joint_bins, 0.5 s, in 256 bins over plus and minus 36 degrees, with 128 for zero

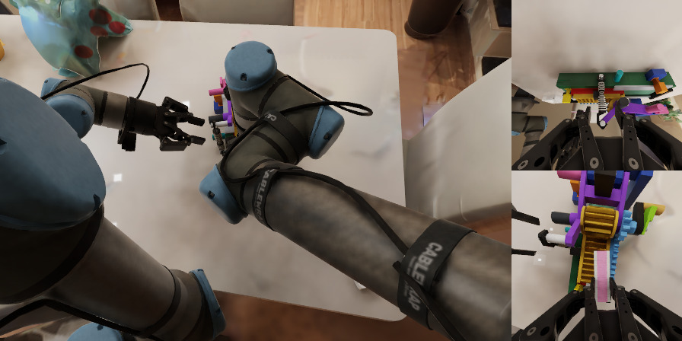R joints -33 -108 -102 -55 86 33, 457 116 124, 14 4 -99, 40 -92 2, 31. L joints -51 -99 -120 -82 41 -51, 491 267 133, 21 -79 -58, 97 26 0, 51. Camera 84 12 758, 45 15 -88, 16 -98 -8

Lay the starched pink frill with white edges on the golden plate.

132 120 138 127 123 156 0 128 128 128 128 128 128 151
